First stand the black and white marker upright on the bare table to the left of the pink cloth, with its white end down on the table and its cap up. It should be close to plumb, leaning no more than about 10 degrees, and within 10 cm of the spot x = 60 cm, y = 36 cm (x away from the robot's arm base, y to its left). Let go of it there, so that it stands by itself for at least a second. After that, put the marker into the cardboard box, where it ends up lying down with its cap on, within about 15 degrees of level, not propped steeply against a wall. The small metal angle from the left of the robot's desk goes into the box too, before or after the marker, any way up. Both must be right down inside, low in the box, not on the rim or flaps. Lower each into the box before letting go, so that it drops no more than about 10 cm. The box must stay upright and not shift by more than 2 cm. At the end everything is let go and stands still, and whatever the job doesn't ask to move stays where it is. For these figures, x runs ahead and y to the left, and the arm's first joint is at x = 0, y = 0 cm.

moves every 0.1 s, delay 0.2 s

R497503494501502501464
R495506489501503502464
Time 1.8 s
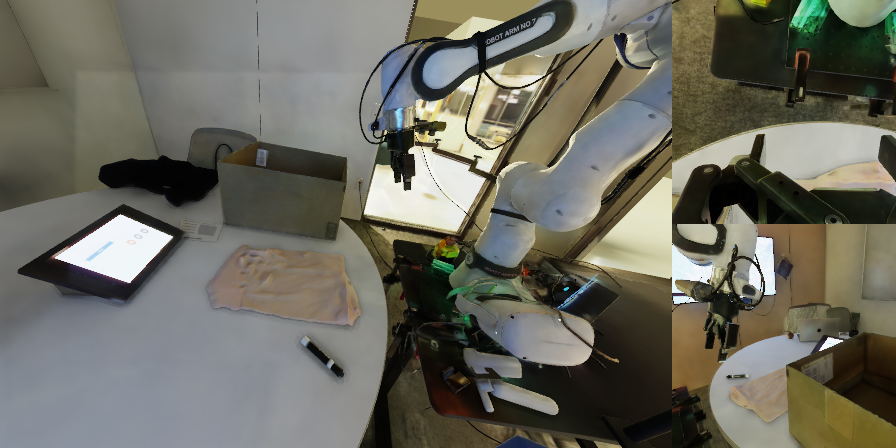C532 R559557407532594488502487401087e644453371

R488513475503507505466
R481519463504510508476
R475526448505513511485
R473530438507516513494
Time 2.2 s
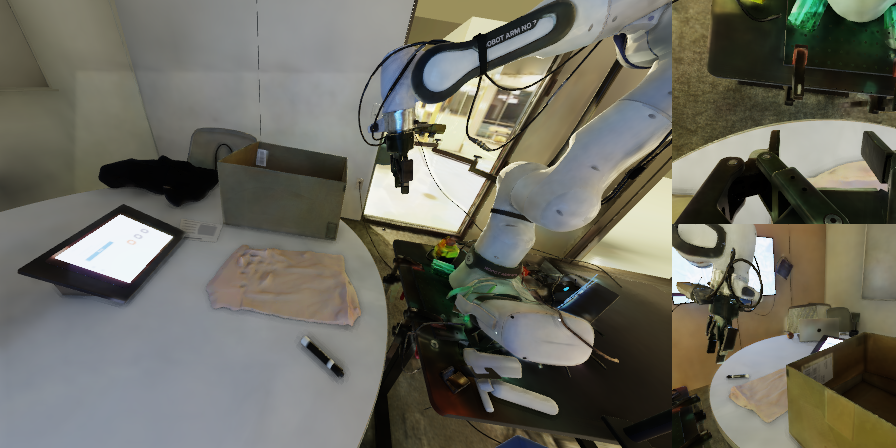C532 R557560403529595489498489401056e644453370

R472532433507518515500
R473533431508519515500
R473533432507519516500
R473533433507519516500
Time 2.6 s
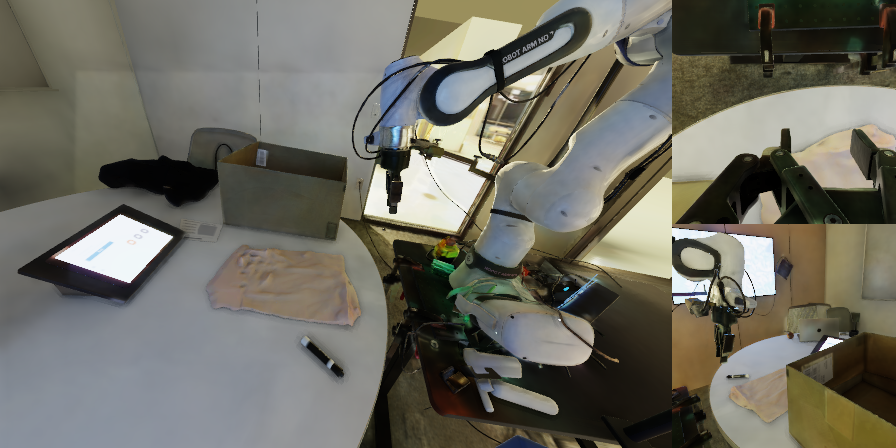C532 R547570385517598493484496401050e644453368

R473532436507519515500
R473533437506519514500
R473532441505518513500
R473532444504517511500
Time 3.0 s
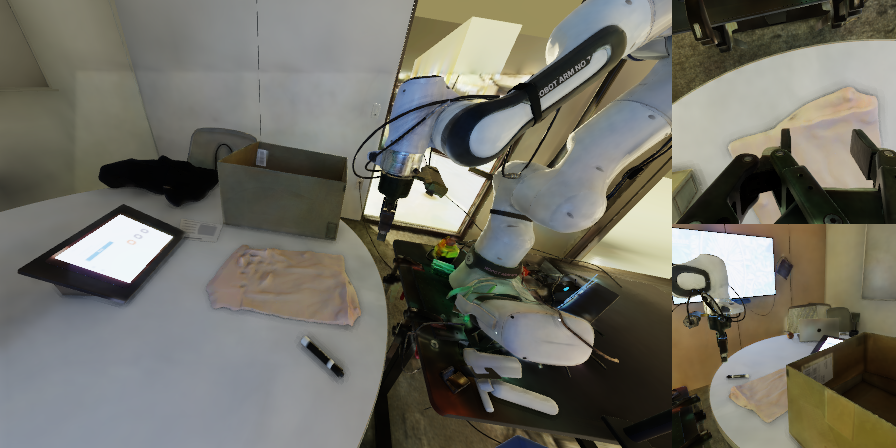C532 R539579366501600501468501405050e641453365

R475531449503515509500
R475530454503513508500
R473528461503511507500
R472526464502510506500
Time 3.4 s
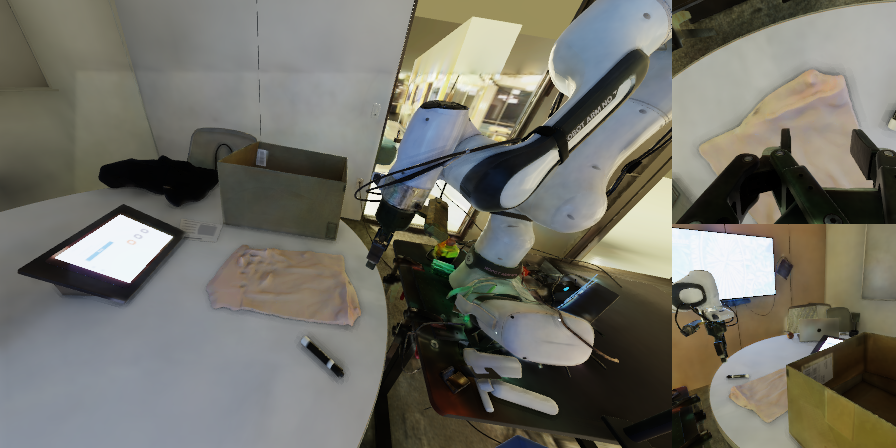C532 R534588350490599507454501411050e631452362

R472524467501509505500
R473523468500508504500
R473523468500507504500
R474524468500506504500
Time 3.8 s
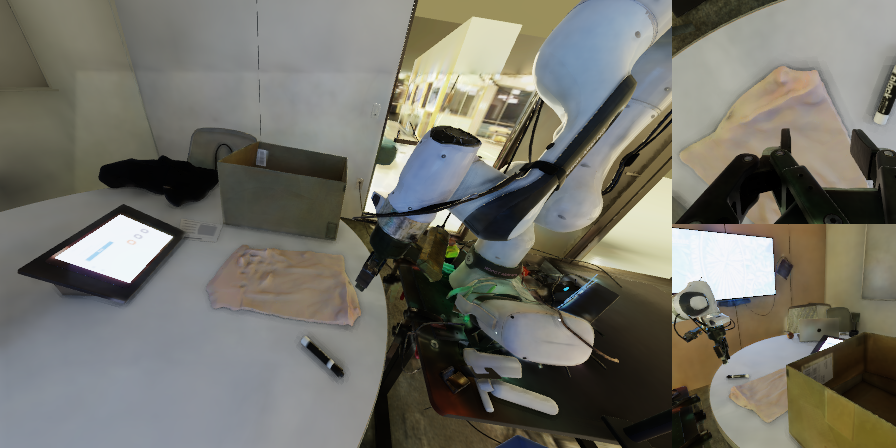C532 R528594340485598512447502415050e618452361

R473526466499506503500
R472528464499506503500
R468533461499505502500
R466538458500505501500
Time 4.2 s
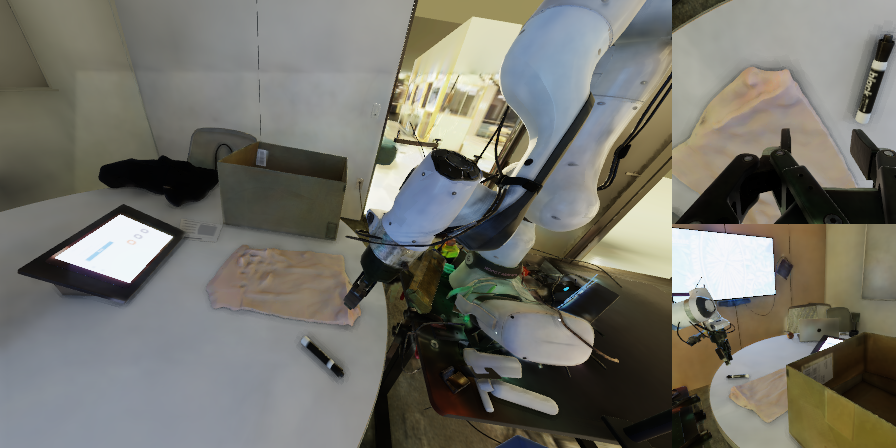C532 R522600332480597514443500418050e602455363

R466538462501504500500
R468537466501504500500
R475527479501503500500
R482517489
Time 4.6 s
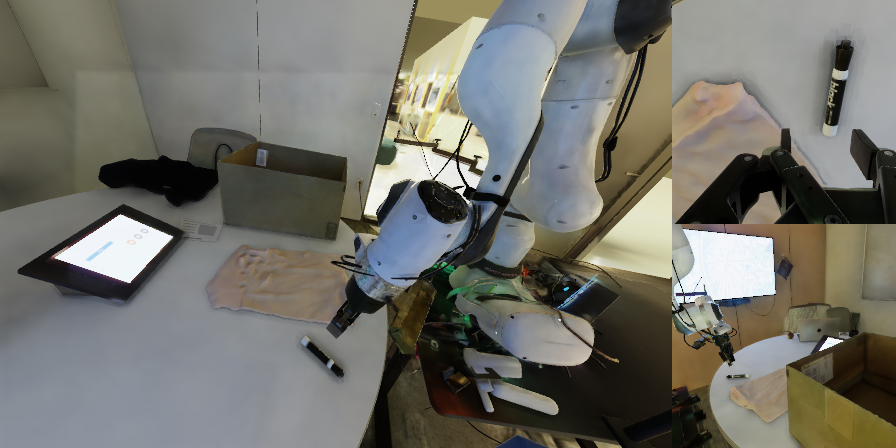C532 R516608322480597514441499419050e588461365

R487508497
R490501501
R492499502502501502500
R495498501
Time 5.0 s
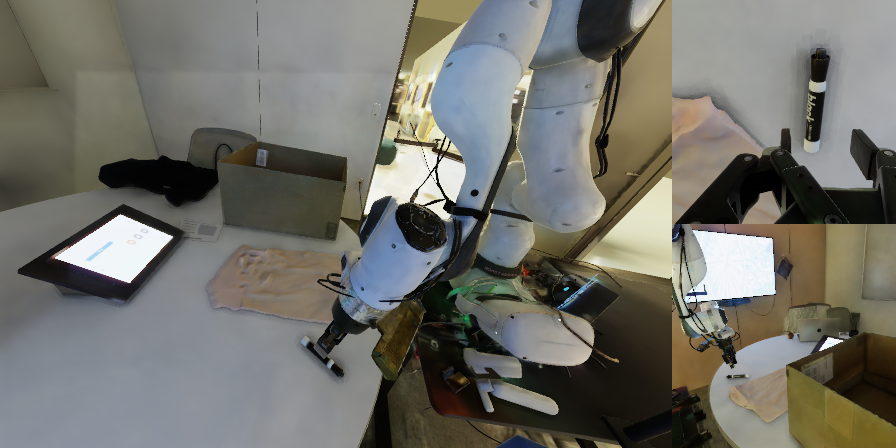C532 R512614318481597513439499420050e579467364

R498499501
hold
hold
hold
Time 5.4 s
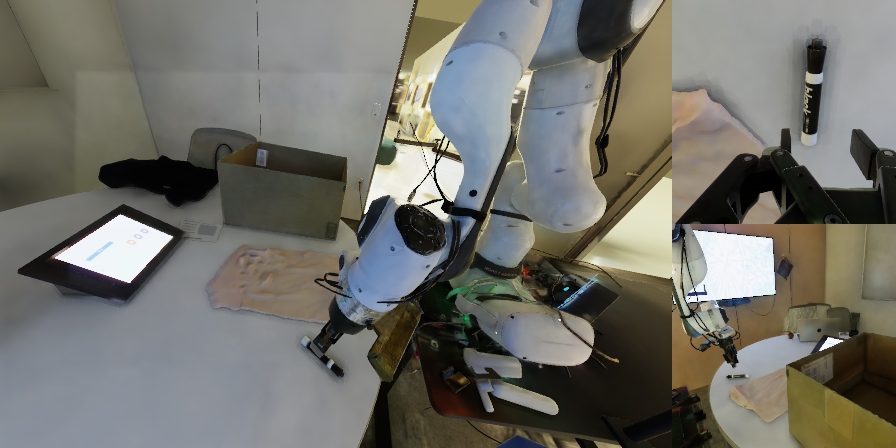C532 R511614318480597515439499421050e579467364

hold
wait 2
R502510498500499499485
R504520496500499499485
R505532494500499499488
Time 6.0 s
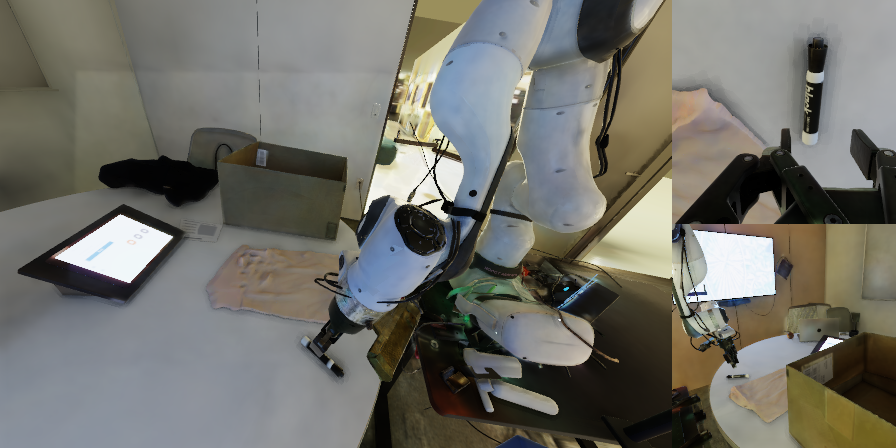C532 R511614318480597515439500421047e578468363

R504541492
R500541493
R496538494
R494531495
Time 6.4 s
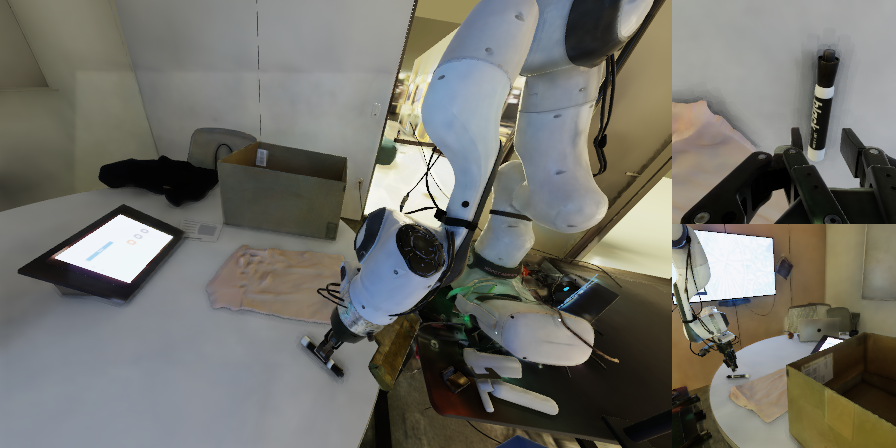C532 R513623318480596518440502420035e573471362

R493525495497499500500
R494516494497499500500
R497509493496499500500
R498504492496500500500
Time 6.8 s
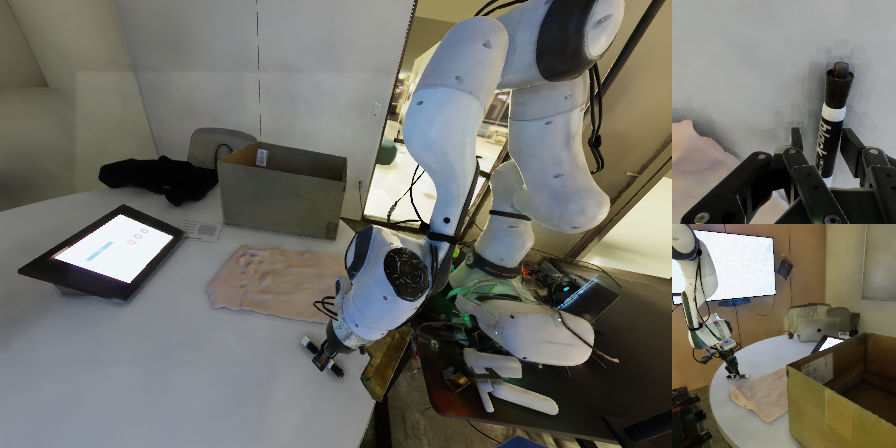C532 R511631319480596518440503420035e568477361

R499501492496500500500
R500500493497500500500
R500501493497500500500
R500501495
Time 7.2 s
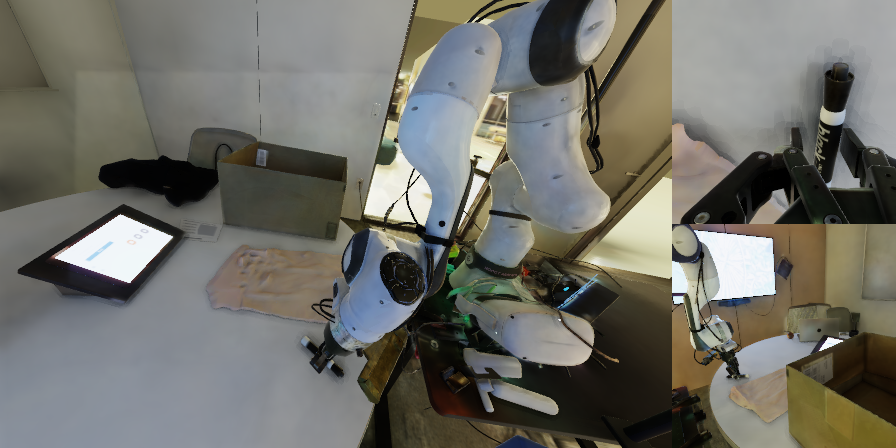C532 R511631319480596518440502420035e567478360

R500501497
hold
hold
hold
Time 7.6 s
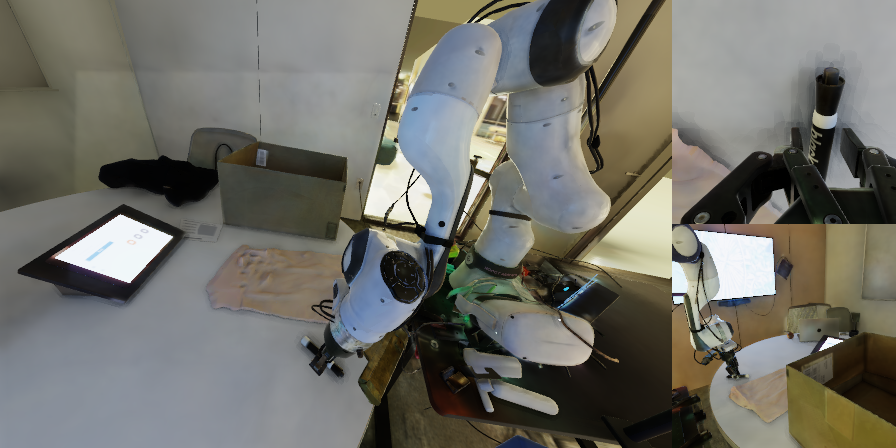C532 R511631317480597516440500420035e567478360

hold
hold
R500500500500500500465
R500500500500500500465
R501500500500500500468
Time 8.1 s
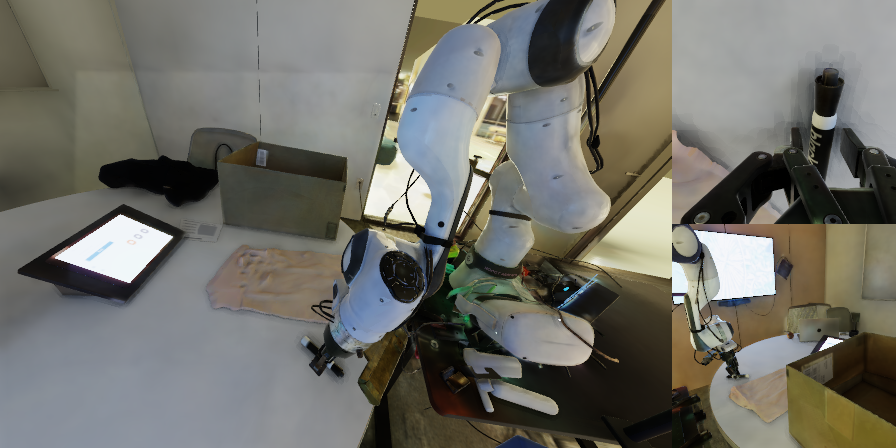C532 R511632317480597515440500420034e567478360

R501500500500500500478
R501500500500500500484
R501500500500500500484
R501500500500500500484
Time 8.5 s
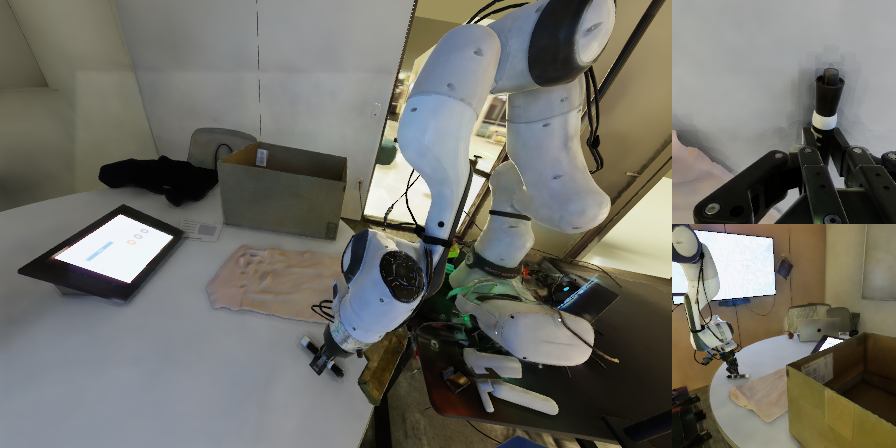C532 R511632317480597515440500420017e567478361

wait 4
R500488500499500499490
R499477500
R495466497494502496490
R491456496490504493490
R486457495484506490490
R484462496480508488490
R484472495477509486490
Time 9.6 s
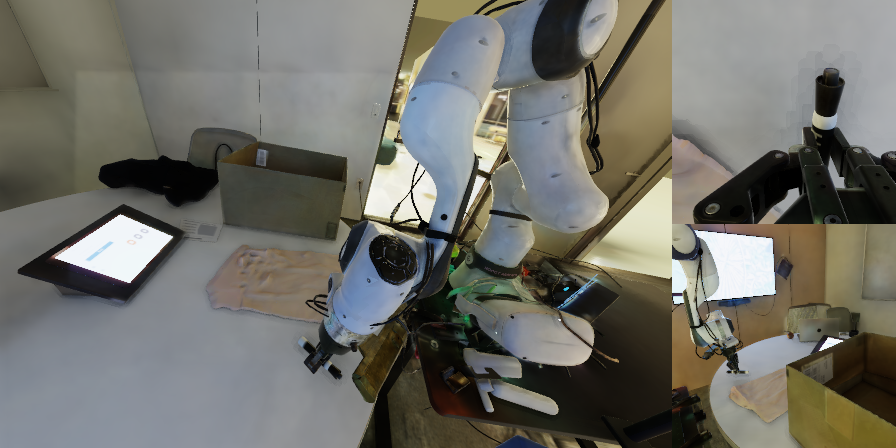C532 R507624314485599507436496424017e568476365

R483481492475509485490
R482487487474509484490
R479491481472509484490
R478493478472509483490
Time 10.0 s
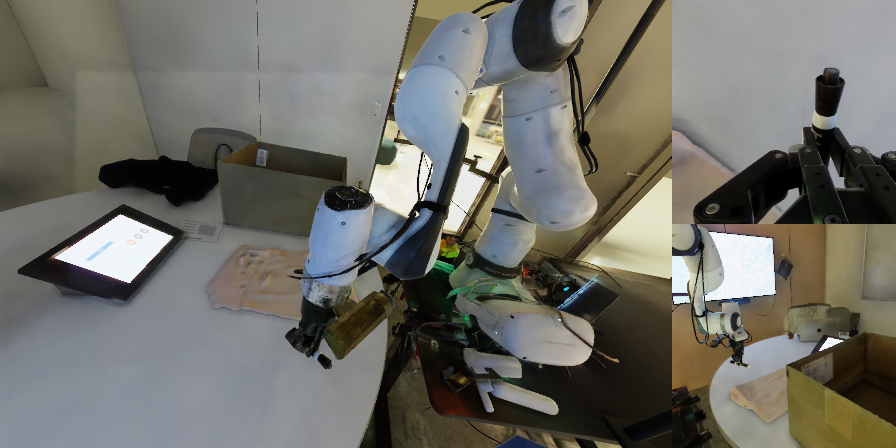C532 R501616313497599486427488433017e568476378

R477493477471509482490
R477491476471509482490
R476489475470509482490
R475487475469509482490
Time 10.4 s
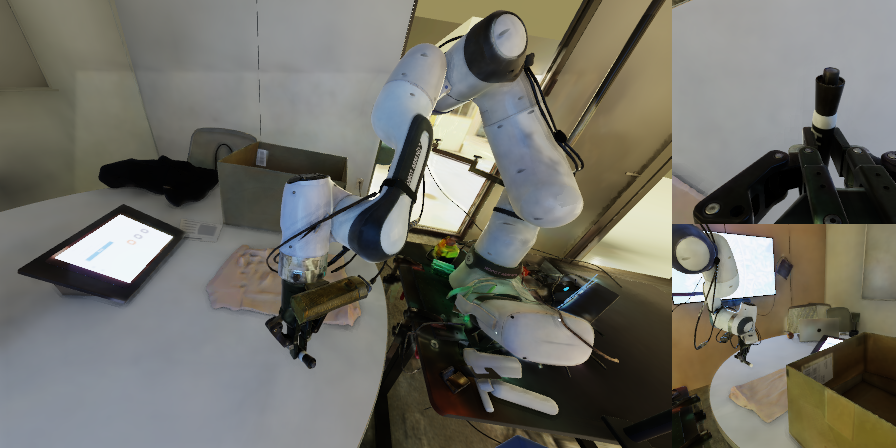C532 R495615310507592462417484446017e563486392

R475485475469510483490
R474483475468510483490
R474481476468510483490
R473479476468510484490
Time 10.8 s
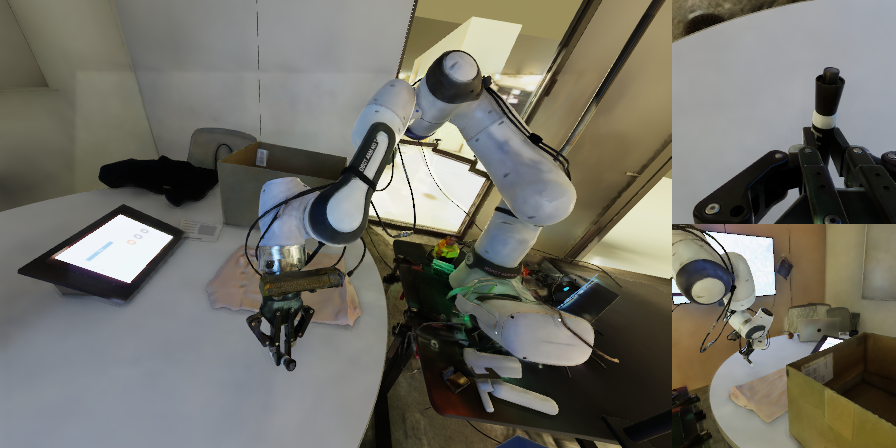C532 R488615305514578439409485461017e559501403

R472478477467510484490
R471478478467510485490
R471478479467510485490
R472483482470509487490
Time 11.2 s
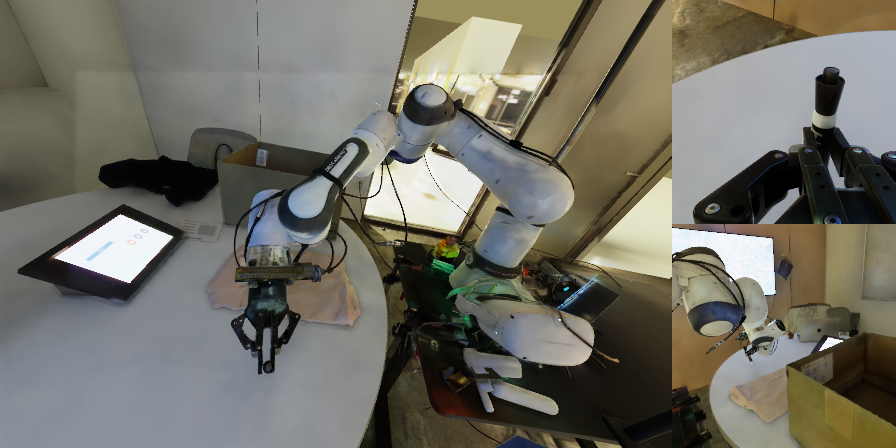C532 R482614299516557419403492475017e557518409

R474488485472508489490
R480495490478506493490
R484501494483504496490e496529492
R488496496488502498490e496514492
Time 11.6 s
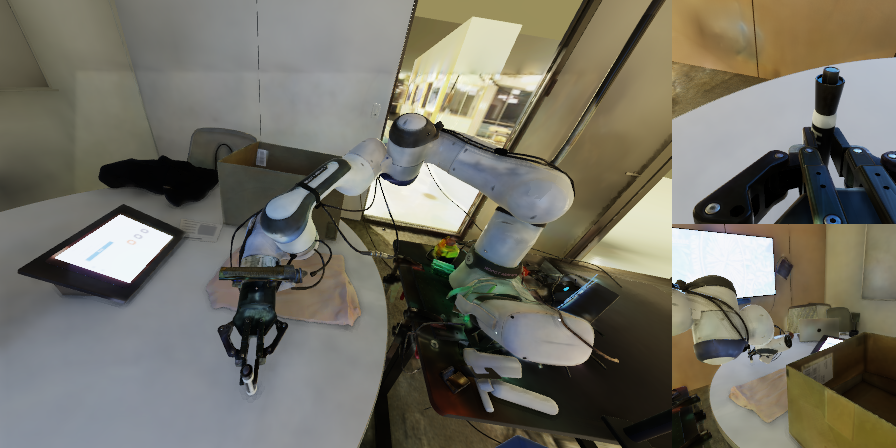C532 R477616295513537408401500486017e556533411

R490490498492500500490
R492484499495498501490
R494483500496498502490
R495483501496498501490
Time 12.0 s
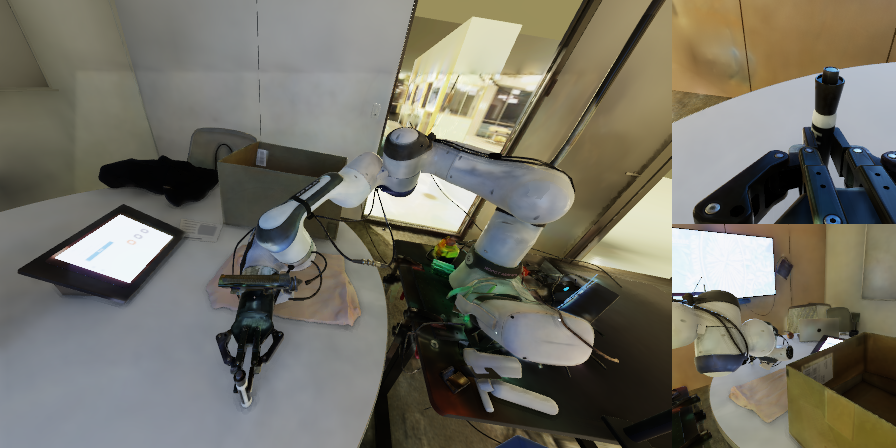C532 R475619294511530405401502489017e555539410

R496484502496498501490
R496486503497499501490
R498489503
R500493501
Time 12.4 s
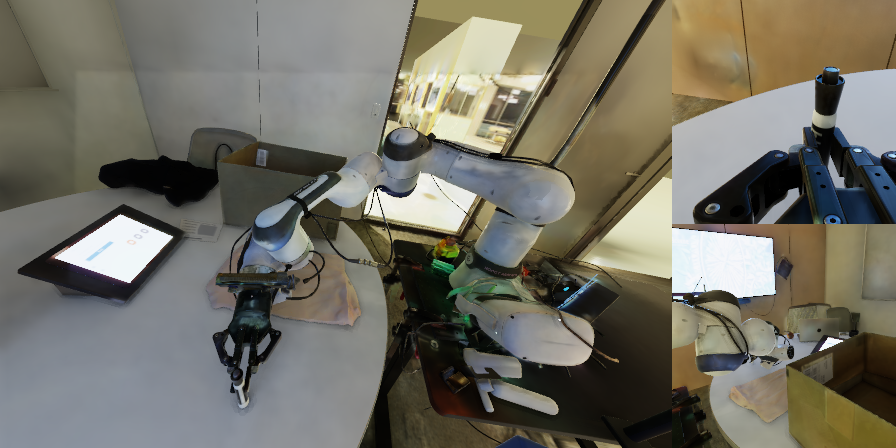C532 R474617294512527404401501488017e555539409

R502496500
R502499500
R503501500
R503502500
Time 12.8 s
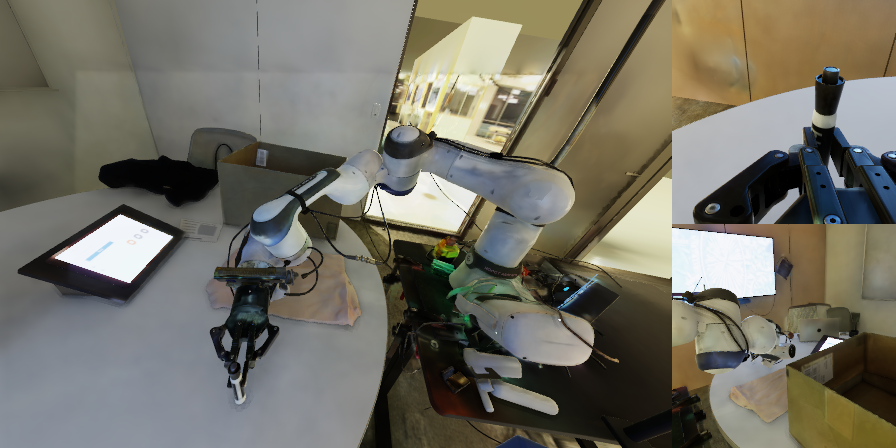C532 R473614294512526404401500487017e555538409

R503502500
R502502500
R502502501
R501502501
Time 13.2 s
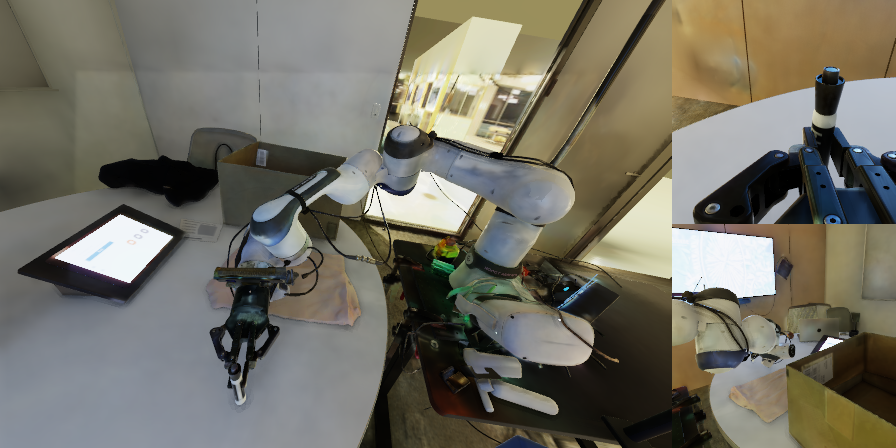C532 R474614294513526404401500487017e555538409

R500501502
hold
hold
hold
